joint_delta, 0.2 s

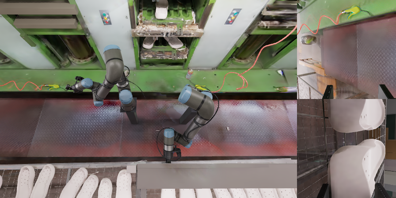R joints 60 -124 -115 30 115 -103, -599 1 453, -90 -1 -43, -43 1 90, 61. L joints 15 -90 -145 15 75 100, 72 881 481, 8 77 -63, -1 -63 -78, 61. Camera -500 153 1663, 38 0 -92, 0 -100 0

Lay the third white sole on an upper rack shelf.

R497506495499503499501 L500500500500500500501
